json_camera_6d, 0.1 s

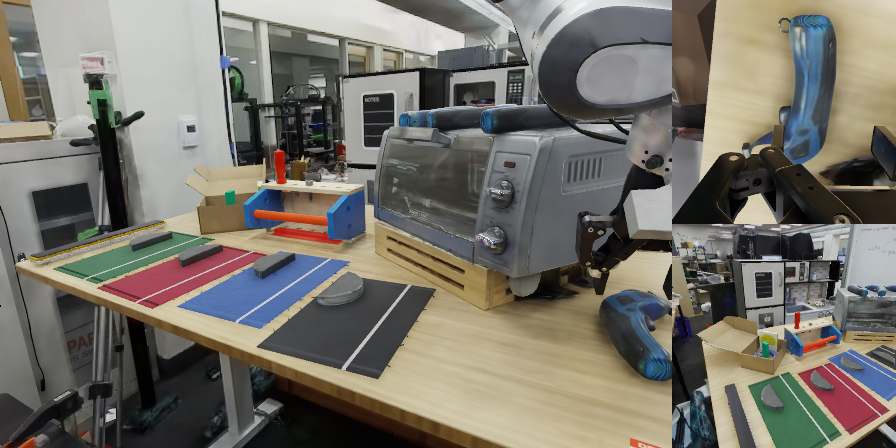R 342 74 491, 15 80 58, -96 -4 29, 62. Camera 305, -5 -96 -28
{"arm": {"position": [0.342, 0.074, 0.491], "rotation": [-0.254, 0.600, -0.759, -0.956, -0.036, 0.291], "gripper": 0.062}}

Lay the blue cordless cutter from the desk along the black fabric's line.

{"arm": {"position": [0.347, 0.074, 0.492], "rotation": [-0.250, 0.602, -0.759, -0.957, -0.033, 0.289], "gripper": 0.063}}
